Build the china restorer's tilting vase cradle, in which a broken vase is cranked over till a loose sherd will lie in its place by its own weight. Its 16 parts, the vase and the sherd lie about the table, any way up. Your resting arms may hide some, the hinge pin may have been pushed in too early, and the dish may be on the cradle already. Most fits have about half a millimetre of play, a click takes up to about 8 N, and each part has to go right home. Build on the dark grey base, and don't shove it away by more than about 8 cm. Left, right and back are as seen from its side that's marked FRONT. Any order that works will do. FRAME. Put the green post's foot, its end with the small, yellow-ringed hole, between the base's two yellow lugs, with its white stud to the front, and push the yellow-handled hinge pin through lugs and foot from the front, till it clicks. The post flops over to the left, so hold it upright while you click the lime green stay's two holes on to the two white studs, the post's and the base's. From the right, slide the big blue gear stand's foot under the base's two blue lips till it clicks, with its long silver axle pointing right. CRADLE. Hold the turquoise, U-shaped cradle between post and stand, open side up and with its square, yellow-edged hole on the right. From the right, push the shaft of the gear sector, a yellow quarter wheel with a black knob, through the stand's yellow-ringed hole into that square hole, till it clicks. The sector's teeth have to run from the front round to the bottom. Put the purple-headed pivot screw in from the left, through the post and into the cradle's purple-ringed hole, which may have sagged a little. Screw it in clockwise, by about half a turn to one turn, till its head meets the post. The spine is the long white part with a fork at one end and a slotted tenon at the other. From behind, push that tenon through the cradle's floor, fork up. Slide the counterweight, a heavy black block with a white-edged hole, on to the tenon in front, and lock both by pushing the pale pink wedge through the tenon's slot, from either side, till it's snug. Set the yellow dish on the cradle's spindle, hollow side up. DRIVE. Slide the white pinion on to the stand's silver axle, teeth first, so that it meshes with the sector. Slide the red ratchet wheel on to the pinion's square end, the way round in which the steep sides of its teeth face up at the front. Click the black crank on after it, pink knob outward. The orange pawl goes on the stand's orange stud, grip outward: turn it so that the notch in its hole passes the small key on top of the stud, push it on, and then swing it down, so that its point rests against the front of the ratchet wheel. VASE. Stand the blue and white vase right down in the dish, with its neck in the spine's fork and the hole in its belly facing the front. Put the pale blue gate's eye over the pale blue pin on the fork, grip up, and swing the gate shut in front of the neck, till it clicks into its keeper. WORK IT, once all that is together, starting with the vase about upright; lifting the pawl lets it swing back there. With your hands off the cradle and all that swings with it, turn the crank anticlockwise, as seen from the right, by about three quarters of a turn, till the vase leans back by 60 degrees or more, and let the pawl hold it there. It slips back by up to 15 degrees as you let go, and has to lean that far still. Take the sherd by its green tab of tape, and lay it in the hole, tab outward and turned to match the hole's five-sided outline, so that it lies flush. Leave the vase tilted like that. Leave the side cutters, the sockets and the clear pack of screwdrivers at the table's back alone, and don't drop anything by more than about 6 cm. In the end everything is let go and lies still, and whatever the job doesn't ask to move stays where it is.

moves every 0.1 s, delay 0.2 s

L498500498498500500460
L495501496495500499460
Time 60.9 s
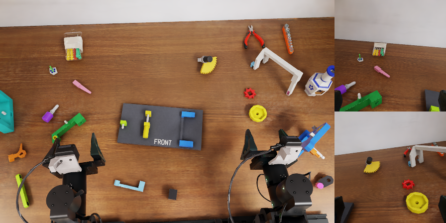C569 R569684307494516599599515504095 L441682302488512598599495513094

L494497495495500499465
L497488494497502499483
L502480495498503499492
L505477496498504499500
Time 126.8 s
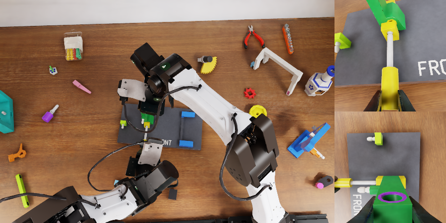C569 R486698328468595501511503599028 L484720304491561578596526491016

R498492498
R499498499
R500502499
R500503499
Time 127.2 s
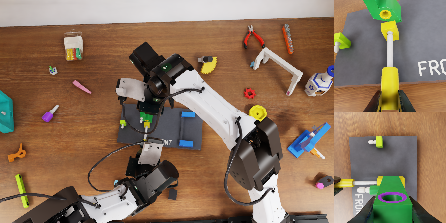C569 R485694328467594504511500599028 L484720304491561578596526491016

R500503499
hold
hold
hold
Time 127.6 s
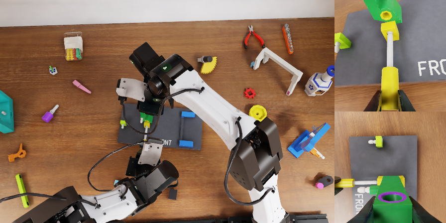C569 R485694328467594504512500599028 L484720304491561578596526491016

R499503500
R499505500
R499507500
R500508500
R500508500
R500508500
R500507500
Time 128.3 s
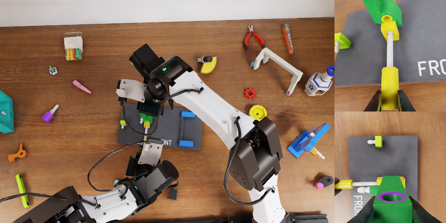C569 R485696328467594504511500599028 L484720304491561579596526491016

R500507500
R500506500
R500505500
R500504500
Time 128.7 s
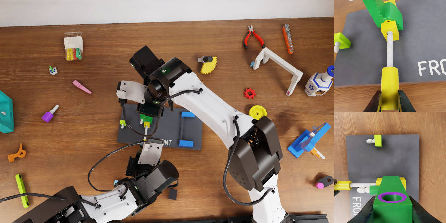C569 R485698328467594504511500599028 L484720304491561579596526491016

R500503500
R500502500
hold
hold
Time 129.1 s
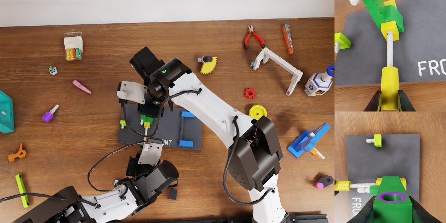C569 R485699328467594504511500599028 L484720304491561579596526491016

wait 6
R501502501
R503503502
R502503502
R502503502
R502502502
R502502502
R502502502
R502502502
R501502501
R501502501
R501502501
R501502501
R501502500
R500502500
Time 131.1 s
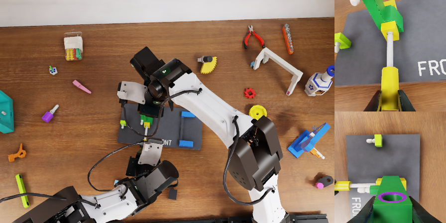C569 R485699328466594504511500599028 L484720304491561579596526491016

R500502500
R500502500
R500502500
hold
L499500502501500499490
R500502500 L499500504
L499500504
L498500502
L498500501
L498500501
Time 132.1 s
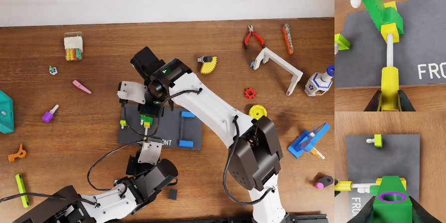C569 R485699328466594504511500599028 L484720305492562578597524491016

L498500501
hold
hold
hold
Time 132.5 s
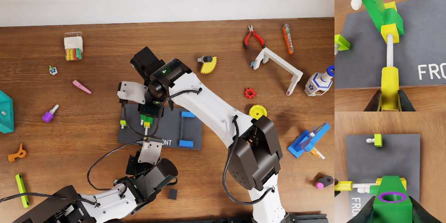C569 R485699328466594504511500599028 L484720305492562578596525491016

hold
hold
hold
hold
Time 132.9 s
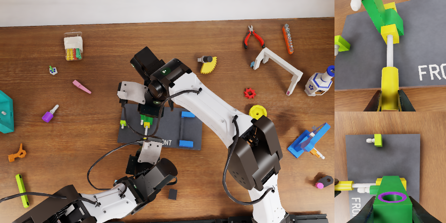C569 R485699328466594504511500599028 L484720305492561579596525490016

hold
L499500500
L499500501
L500500502
L500500503
L500500503
L500500503
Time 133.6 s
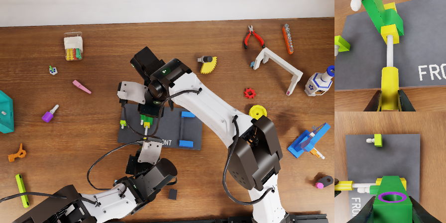C569 R485699328466594504511500599028 L484720305492561579596525490016

L500500503
L499500502
L499500502
L499500502
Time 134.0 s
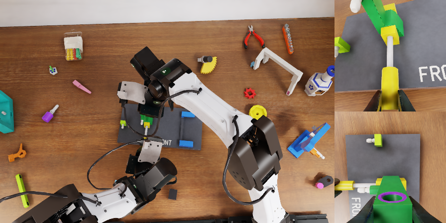C569 R485699328466594504511500599028 L484720306492561579596526490016

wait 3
L500500502
L500500504
L500500504
L501500503
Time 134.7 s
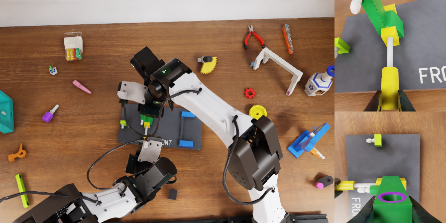C569 R485699328466594504511500599028 L484720306492561579596525490016

hold
hold
hold
hold
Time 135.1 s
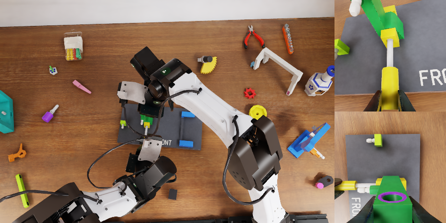C569 R485699328466594504511500599028 L484720307492561579596525490016

L500499505
L501499508
L502499510
L502500511
L501500511
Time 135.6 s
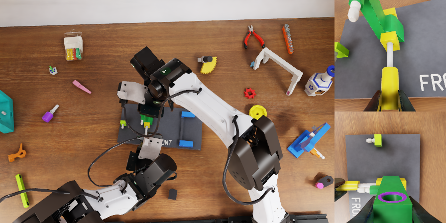C569 R485699328466594504511500599028 L485720308492561579596525490016

L502500511
L502500511
L502499511
L502498510500500499490
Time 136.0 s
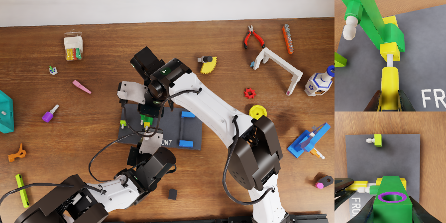C569 R485699328466594504511500599028 L485720312492561579596525491016

L503497511
L503494513502499498490
L504491514503498497490
L505489515504498497490
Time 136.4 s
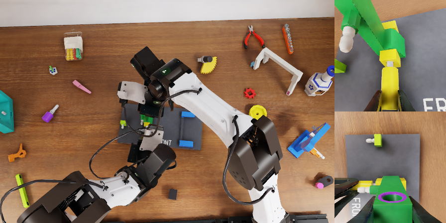C569 R485699328466594504511500599028 L485720314492561579596526490016

L505486515506498496490
L505486514505498496490
L505487511505498497490
L505486512505498496490
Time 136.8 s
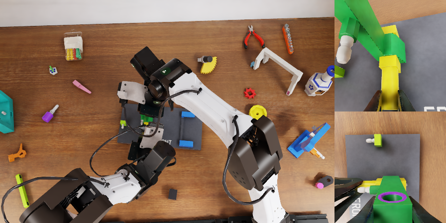C569 R485699328466594504511500599028 L485720316492561579596525491016

L505486512505498496490
L505487512505498497490
L505486511505498497490
L505486512505498496490
L505486512505498496490
L505486511505498496490
L505487511505498496490
L505486512505498496490
L505486511505498496490
L505487511505498496490
L505486512505498496490
L505487511505498496490
L504491507503499498490
L502496503501500499490
L502496503502500499524
L502495503502499499524
L500497502501499500516
L493502498
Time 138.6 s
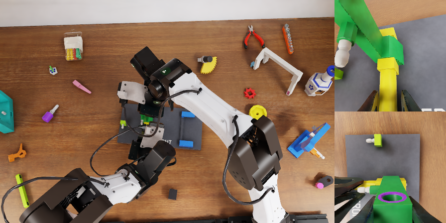C569 R485699328466594504511500599028 L487719317494560580597523490031

L492503497499498502500
L492503496499498502500
L492501494499498502500
L493500491499498502500
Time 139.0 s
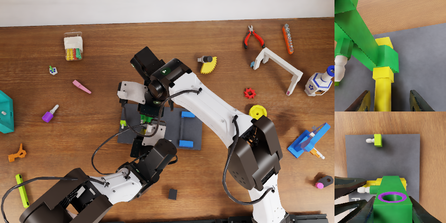C569 R485699328466594504511500599028 L488718317495560580597522490039

L494496490
L494493490
L495493489
L494494488
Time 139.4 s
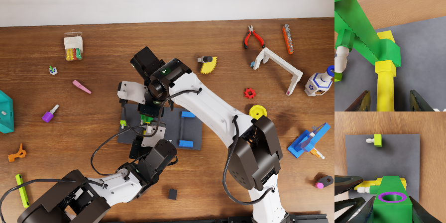C569 R485699328466594504511500599028 L487718316494561579596524489039

L493496487
L492496488501497501500
L491497487501497501500
L491498490501497501500
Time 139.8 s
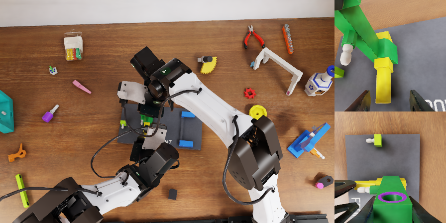C569 R485699328466594504511500599028 L488716314494561579597524489039

L490499492501497501500
L490502494500497502500
L490502494
L491502495
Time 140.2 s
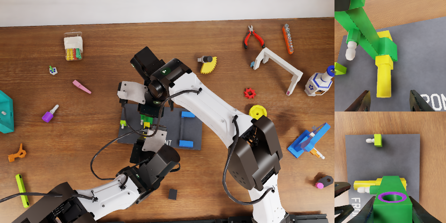C569 R485699328466594504511500599028 L488715312494561579597524489039

L492501495
L493502495
L494502497
L497501498
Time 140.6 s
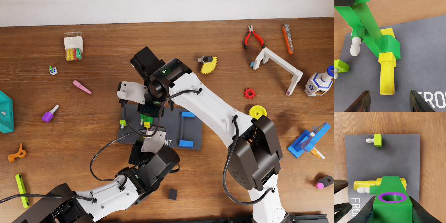C569 R485699328466594504511500599028 L487715311493561579596524490039

hold
hold
hold
L487502494498496504500
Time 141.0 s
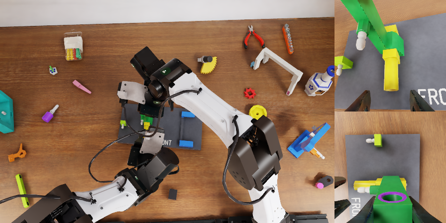C569 R485699328466594504511500599028 L486715311491561579596525491039

L474503487496492507500
L464501491495488508500
L460498499496486508500
L466498504497487506500
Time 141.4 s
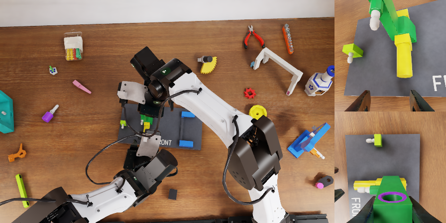C569 R485699328466594504511500599028 L480717307484564575595532493039

L466496505497487507500
L464494504496487507500
L470492506497488505500
L472489506498488505500
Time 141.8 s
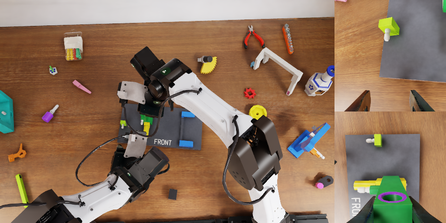C569 R485699328466594504511500599028 L466719304466567566590543503039

L470489504496488506500
L472489505497488505500
L471488503497488505500
L469488500495488506500
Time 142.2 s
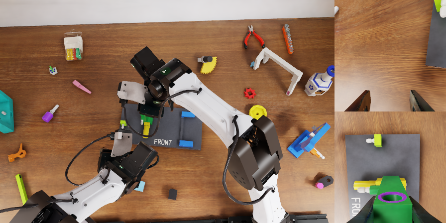C569 R485699328466594504511500599028 L454719301451569554584553510039

L472488500496489505500
L472487498495489505500
L470486495493488505500
L474487496494490505500
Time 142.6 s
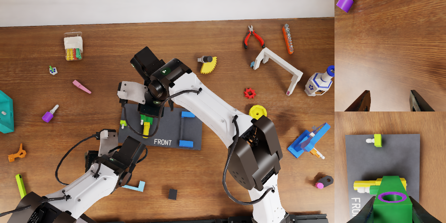C569 R485699328466594504511500599028 L442718297439569540578560516039

L475487495494490504500
L473486491492489505500
L476487493494490504500
L477486491493490503500
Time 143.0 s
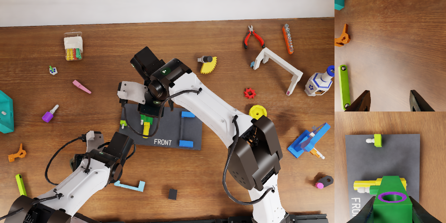C569 R485699328466594504511500599028 L432716291430568522572567518039

L475484486491489503500
L479486490493491502500
L480485489492491501500
L479484484489490501500
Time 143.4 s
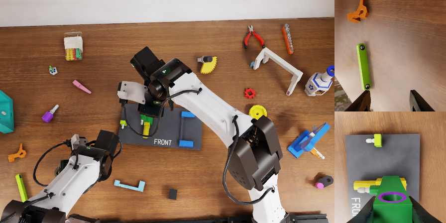C569 R485699328466594504511500599028 L423713283425567504566573518039

L482486488491491500500
L484486487491491498500
L483483481488489496500
L488487488492492496500
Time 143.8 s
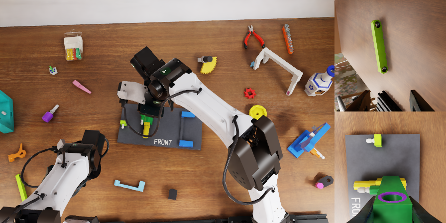C569 R485699328466594504511500599028 L416710274425565485563576515039

L492490493493493491500
L494491491492492486500
L500497507496497481500
L507505526503504477500
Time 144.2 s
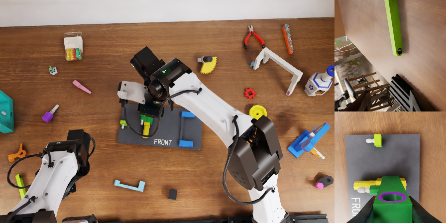C569 R485699328466594504511500599028 L412706266430564469564576512039

L511510541508510475500
L512511547510512474500
L504508545509510473500
L497507542508508471500
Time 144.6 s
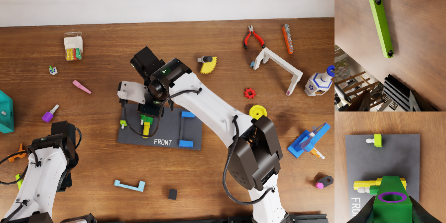C569 R485699328466594504511500599028 L412707272442577471577563512039

L484506529505502471500
L476506517504499471500
L471506504504495473500
L471505497504493475500
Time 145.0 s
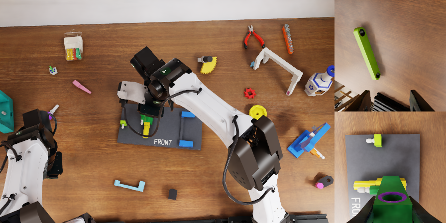C569 R485699328466594504511500599028 L408708280463590477590541517039

L481504500505496481500
L483504500506496484500
L483503498507496485500
L481503497507494486500
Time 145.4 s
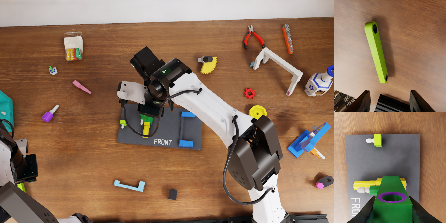C569 R485699328466594504511500599028 L398710275484595475593523529039

L484503500507496489500
L488506506507497491500
L490508509507498492500
L491510511507498493500
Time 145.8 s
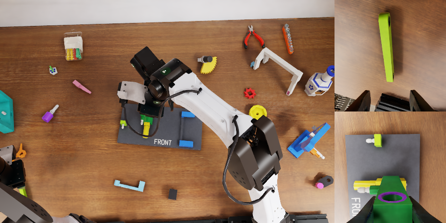C569 R485699328466594504511500599028 L394711271496597476592512537039

L491509511507498494500
L491508512507498495500
L489508512507498496500
L488508513507497496500
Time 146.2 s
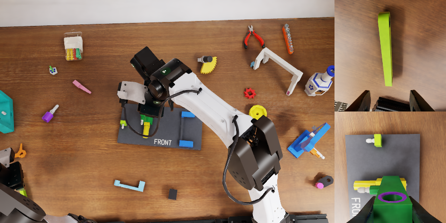C569 R485699328466594504511500599028 L393714270503597477592506539039

L489506512507498497500
L490504512506499498500
L491502512506500499500
L491502512506500499500
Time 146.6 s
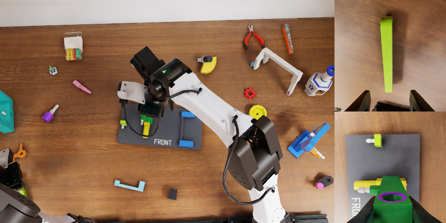C569 R485699328466594504511500599028 L392716270507597478591503542039

L492502512506500499500
L492502511505500499500
L494501508504500499500
L497500505503500499500
L498500503
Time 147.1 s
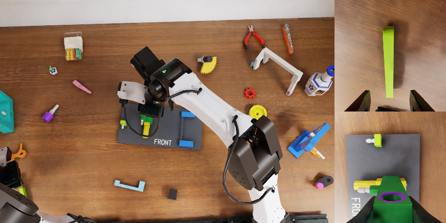C569 R485699328466594504511500599028 L391716272507598481591502542039

L499500502
hold
hold
hold
